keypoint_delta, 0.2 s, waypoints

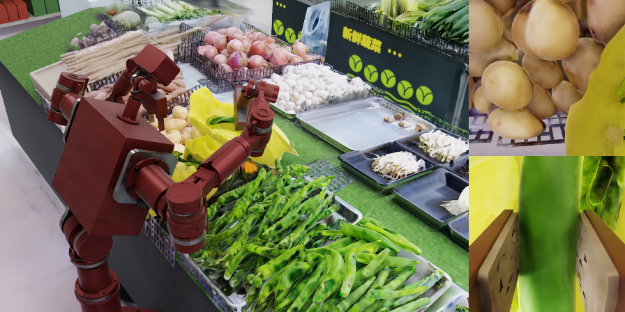R 9 1031 1751, -15 78 61, 4 62 -78, 20. L -308 1109 1848, 2 100 0, 58 -1 -82, 74. Camera 1295, 0 56 83, 100 0 0

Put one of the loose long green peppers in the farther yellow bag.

R499518510512498501510485522 L500500500
